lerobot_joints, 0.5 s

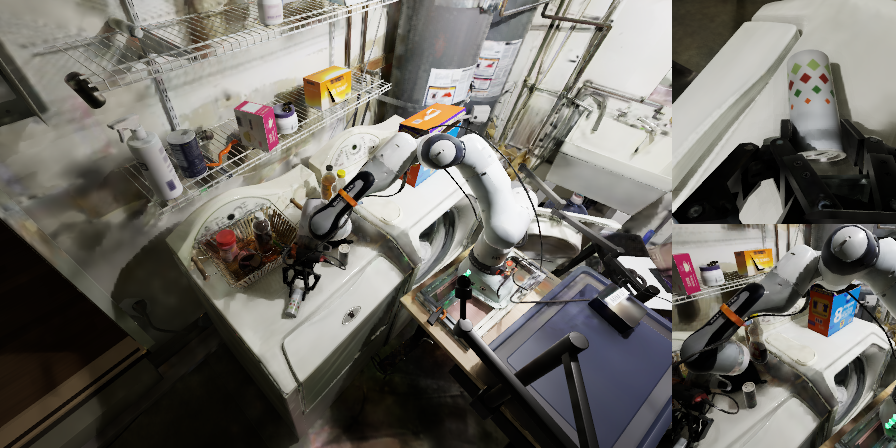R joints 15 50 45 -105 25 149 77, 301 628 9, -45 55 -70, 78 63 0, 41. Camera -208 868 988, 53 -42 -74, -60 -80 2
{"j1.pos": 14.9, "j2.pos": 50.1, "j3.pos": 44.8, "j4.pos": -104.7, "j5.pos": 24.6, "j6.pos": 149.1, "j7.pos": 77.0, "grip.pos": 49}

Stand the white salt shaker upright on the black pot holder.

{"j1.pos": 13.8, "j2.pos": 45.4, "j3.pos": 45.8, "j4.pos": -107.0, "j5.pos": 25.3, "j6.pos": 147.6, "j7.pos": 79.0, "grip.pos": 1}
